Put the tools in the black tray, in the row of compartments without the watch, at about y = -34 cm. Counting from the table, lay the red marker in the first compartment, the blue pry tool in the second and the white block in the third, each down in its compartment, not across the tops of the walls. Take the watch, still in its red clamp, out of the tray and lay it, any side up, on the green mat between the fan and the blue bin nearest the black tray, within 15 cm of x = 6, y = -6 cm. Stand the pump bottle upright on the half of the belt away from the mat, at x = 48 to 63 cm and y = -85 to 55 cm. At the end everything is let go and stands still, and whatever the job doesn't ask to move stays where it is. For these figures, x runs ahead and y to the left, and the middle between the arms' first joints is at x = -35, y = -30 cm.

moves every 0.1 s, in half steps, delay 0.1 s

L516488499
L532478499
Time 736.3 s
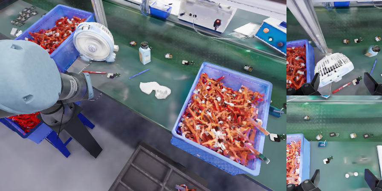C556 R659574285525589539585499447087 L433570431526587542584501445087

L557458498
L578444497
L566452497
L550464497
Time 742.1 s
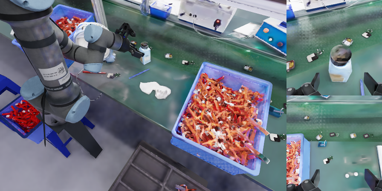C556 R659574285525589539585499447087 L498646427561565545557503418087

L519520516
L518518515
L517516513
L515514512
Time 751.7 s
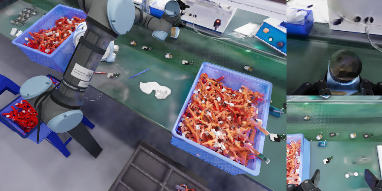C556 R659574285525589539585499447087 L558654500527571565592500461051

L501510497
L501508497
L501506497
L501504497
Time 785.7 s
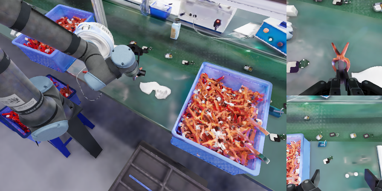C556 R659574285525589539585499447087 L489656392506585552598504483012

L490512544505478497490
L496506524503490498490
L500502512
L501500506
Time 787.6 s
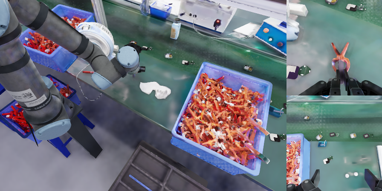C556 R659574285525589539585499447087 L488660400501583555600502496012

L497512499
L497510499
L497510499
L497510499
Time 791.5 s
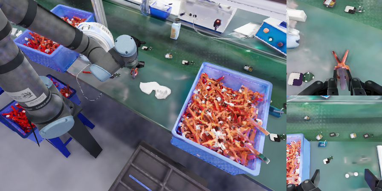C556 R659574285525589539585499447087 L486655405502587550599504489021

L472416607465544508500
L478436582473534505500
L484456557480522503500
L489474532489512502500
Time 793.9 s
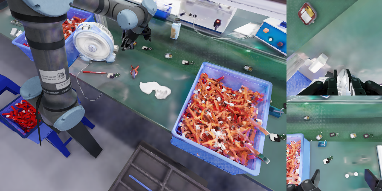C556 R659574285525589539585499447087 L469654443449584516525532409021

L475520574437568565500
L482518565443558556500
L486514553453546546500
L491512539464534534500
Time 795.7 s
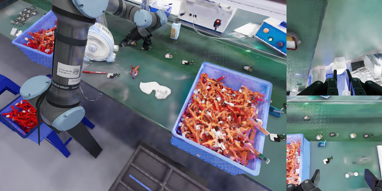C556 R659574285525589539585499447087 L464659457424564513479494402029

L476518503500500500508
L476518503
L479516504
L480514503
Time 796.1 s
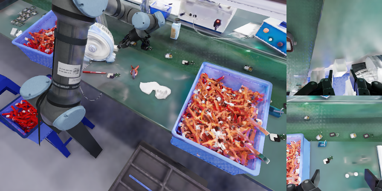C556 R659574285525589539585499447087 L461661457424564513479494402038

L483512503
L483512503
L485512502
L485510502
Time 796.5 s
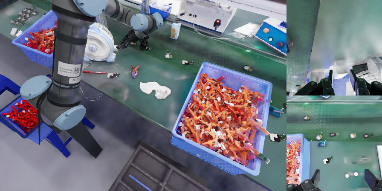C556 R659574285525589539585499447087 L459662457424564513478495402038

L488510503
L489510502
L489508502
L489508502
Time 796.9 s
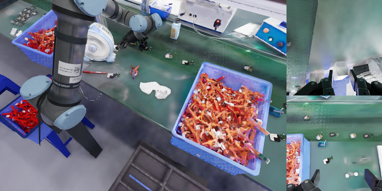C556 R659574285525589539585499447087 L458663458424564513478495402038

L491506501
L491506501
L491506501
L491506501
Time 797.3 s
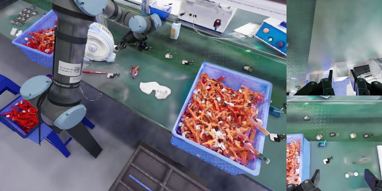C556 R659574285525589539585499447087 L457664458424564513478495402038

L491506501
L491508501
L491508501
L491508501
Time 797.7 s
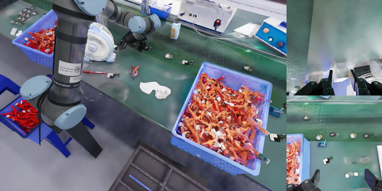C556 R659574285525589539585499447087 L457665458424564513478495402038

L491506501
L494504501
L496504500
L496502500
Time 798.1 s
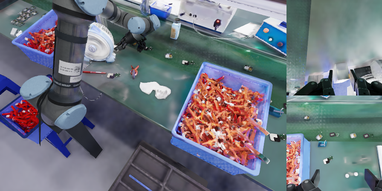C556 R659574285525589539585499447087 L456665458424564513478495402038

hold
hold
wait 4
L502500499500500500462
L502500499500500500462
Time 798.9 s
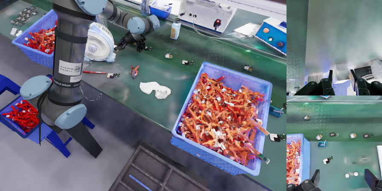C556 R659574285525589539585499447087 L455666458424564513479494403038

L502500499500500500462
hold
L501500502500500500471
L501500502500500500471
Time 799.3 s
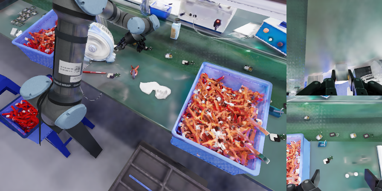C556 R659574285525589539585499447087 L455666458424564513479494403028

L501500502500500500471
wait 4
L521486504
L540474508
L572452514
L597434520
L619420525
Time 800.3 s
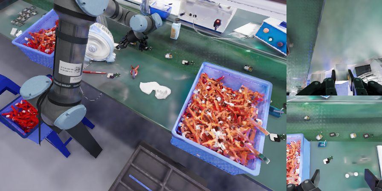C556 R659574285525589539585499447087 L460663459424564513479494403028

L634410527
L605428522
L574450513
L542472507
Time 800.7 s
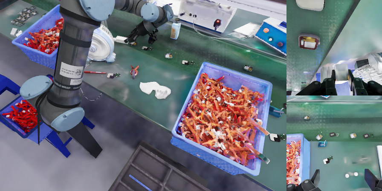C556 R659574285525589539585499447087 L474653462424564513479494403028

L521486504
L510494501
L503496501
L500498500
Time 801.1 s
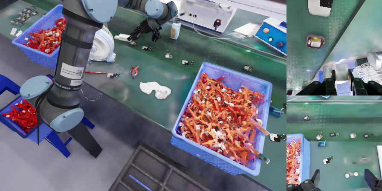C556 R659574285525589539585499447087 L478651463424564513479494403028

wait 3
L511498479501500497490
L539488422501502494490
L574472334504506488490
L601456229505508481490
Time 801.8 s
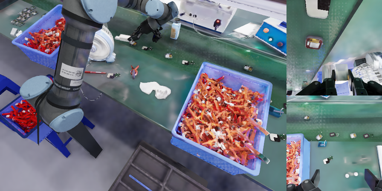C556 R659574285525589539585499447087 L481650458425565513478495403028

L585462257504506483490
L579454179504508479490
L550466253502506485490
L532460175501506483490
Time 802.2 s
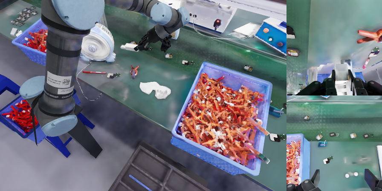C556 R659574285525589539585499447087 L491646429430569517475498403028

L513470247501504486490
L484466169499504484490
L476474244499504487490
L436472180499504487490
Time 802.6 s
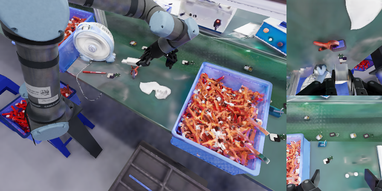C556 R659574285525589539585499447087 L494642394435574518473500404027

L440480258498504489490
L397480211498504489490
L412486284498502492490
L373488256496502493490
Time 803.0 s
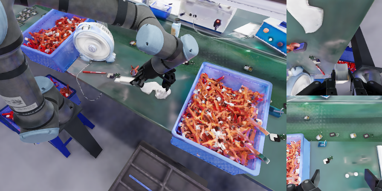C556 R659574285525589539585499447087 L485638357440578519471501404027

L397492322
L371494310
L363496324498502497490
L375498354
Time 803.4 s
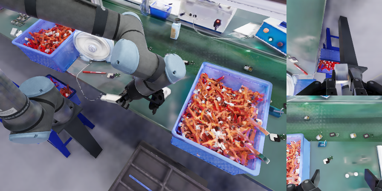C556 R659574285525589539585499447087 L473637335441579518471500404026

L406498398
L439500439
L467500469
L483500484
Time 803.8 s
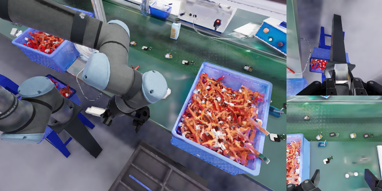C556 R659574285525589539585499447087 L461637321442580518470500405026

L491500494
L495500496
hold
hold
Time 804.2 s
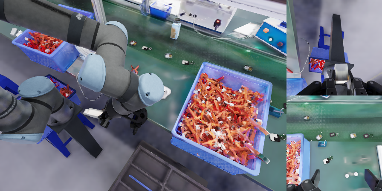C556 R659574285525589539585499447087 L460637320442580518470500405026

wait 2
L508500498
L523502488499502503490
L548508471499504503490
L574516449500506507490
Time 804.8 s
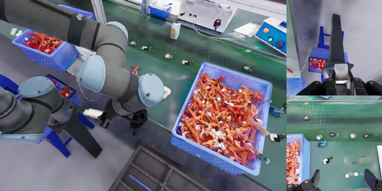C556 R659574285525589539585499447087 L461637319442579518470500405026

L601530424501510509490
L624548396501512513490
L637570368502516515490
L643598339503518517490
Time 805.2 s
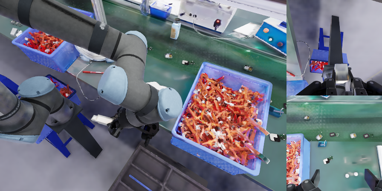C556 R659574285525589539585499447087 L471640311440577521466499406026

L637626314506518517490
L601606351506514513490
L587628336506514513490
L569650326507516515490
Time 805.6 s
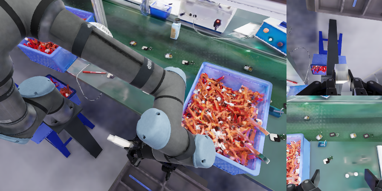C556 R659574285525589539585499447087 L487652292437573526460498408026

L555678307508518514490
L538648345507514512490
L520662342507514512490
L502668346509514511490
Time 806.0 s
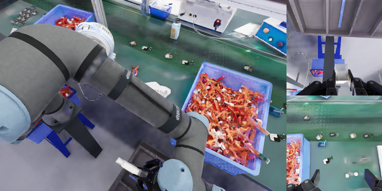C556 R659574285525589539585499447087 L495673269434568533453498411026

L488676348509514511490
L476674358509514511490
L470654380508512509490
L473618411507508507490
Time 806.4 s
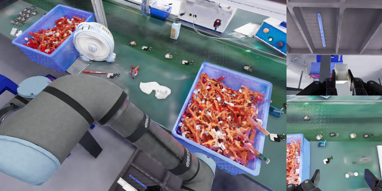C556 R659574285525589539585499447087 L494693251434563540448499414026

L480578444505506504490
L487546468
L493526485
L498514492
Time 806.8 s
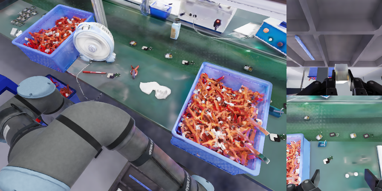C556 R659574285525589539585499447087 L491702245433561542446500416026

L500508496
L501504497
hold
hold
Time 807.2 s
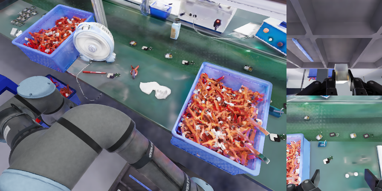C556 R659574285525589539585499447087 L491702244434561543446500416026

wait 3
L507506496
L514510492
L519514488
L522516486
L522516486
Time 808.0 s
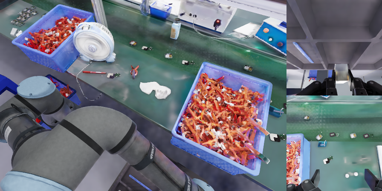C556 R659574285525589539585499447087 L492704243433561543446500416026

L520516487
L517512489
L512514493
L507516496
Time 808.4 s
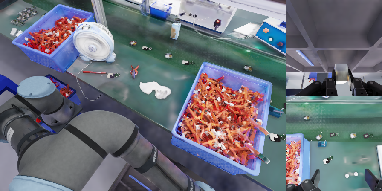C556 R659574285525589539585499447087 L495706242433561543446500416026

L503516498
L502518499
L502516499
L502516499
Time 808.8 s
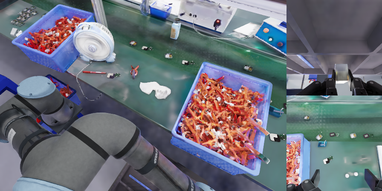C556 R659574285525589539585499447087 L495707241433561543446500416026

L500514500
L500514500
L500512500
L500510500
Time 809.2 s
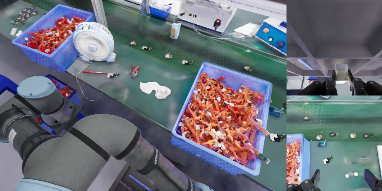C556 R659574285525589539585499447087 L495709241433561543446500416026

L500510500
L500510500
L502510499
L502508499
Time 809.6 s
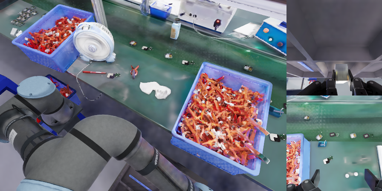C556 R659574285525589539585499447087 L495710241433561543446500416026

L502508499
L500508500
L500508500
L500510500
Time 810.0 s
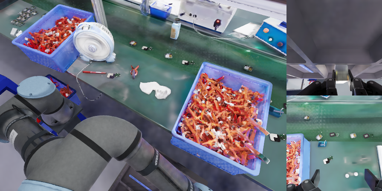C556 R659574285525589539585499447087 L495711241433561543446500416026

L500510500
L500508500
L500506500
hold
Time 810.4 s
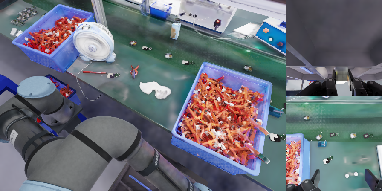C556 R659574285525589539585499447087 L495712241433561543446500416026

hold
hold
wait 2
L500498500500500500514
L500498500500500500514
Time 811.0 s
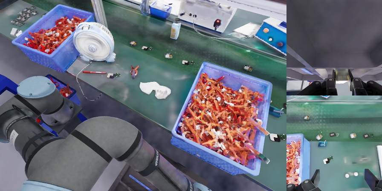C556 R659574285525589539585499447087 L495713241434561543446500416026

L500498500500500500514
L500498500500500500514
L500498500500500500514
hold
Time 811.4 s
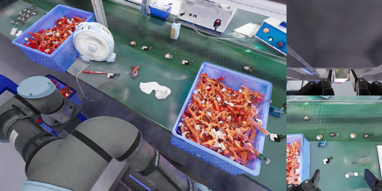C556 R659574285525589539585499447087 L495713241434561543446500416040

hold
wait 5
L498476504
L495454508
L474430535
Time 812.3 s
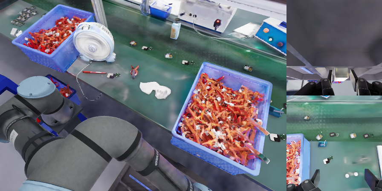C556 R659574285525589539585499447087 L495711241434561543446500416040

L454414559
L435404585
L420398603
L412396613
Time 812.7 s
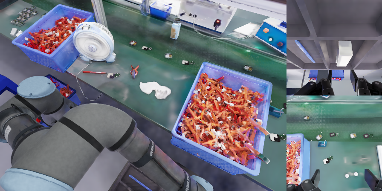C556 R659574285525589539585499447087 L491702247433561543446500416040

L406396619
L427420592
L427420595
L425418596
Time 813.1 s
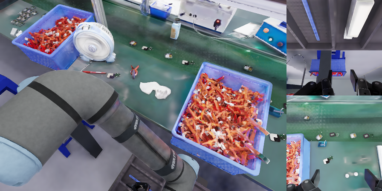C556 R659574285525589539585499447087 L480690260433561543446500416040

L419410604
L412402613
L408398618
L405398620
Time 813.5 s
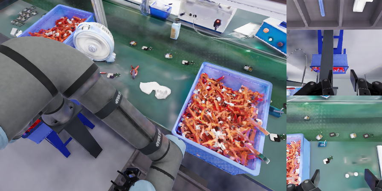C556 R659574285525589539585499447087 L470677274434561543446500416040

L427422592
L427422592
L427420595
L419410604
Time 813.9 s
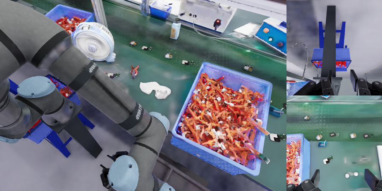C556 R659574285525589539585499447087 L461668285434562543446500416040

L412402613
L430424588
L451448561
L473472536
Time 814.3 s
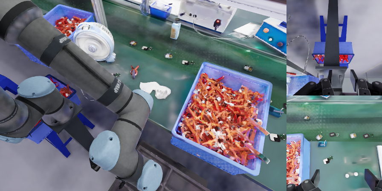C556 R659574285525589539585499447087 L452657297434562542446500416040

L485488518
L495496508
hold
L504504495
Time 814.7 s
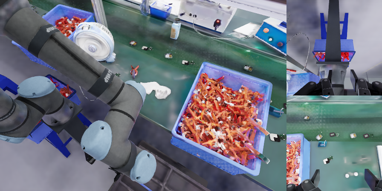C556 R659574285525589539585499447087 L448654301434561543446500416040

L506506494
L506506494
L506504494
L504504495
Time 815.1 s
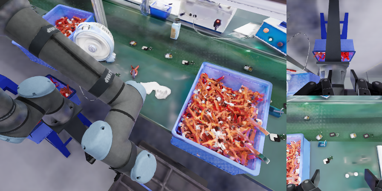C556 R659574285525589539585499447087 L449654301433561543446500416040

L502502496
hold
hold
hold
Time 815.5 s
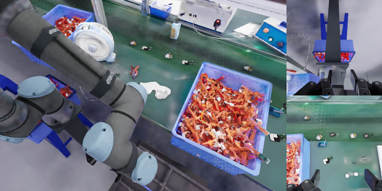C556 R659574285525589539585499447087 L449654300434561543446500416040

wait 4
L500500504500496500500
L507502512501488494500
L515508524504476488500
L526512538508462479500
L537518557513446471500
L548524574517428463500
